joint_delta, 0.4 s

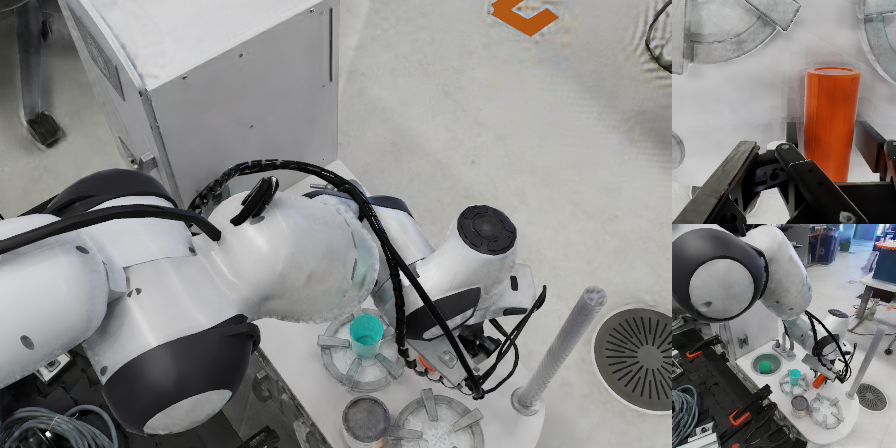R joints -8 88 3 -58 -4 147 -16, 685 -66 20, 0 2 -100, -19 98 2, 49. Camera 290 -349 1124, 29 43 -86, 83 -56 0

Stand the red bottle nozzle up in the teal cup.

R499512503517501497497500
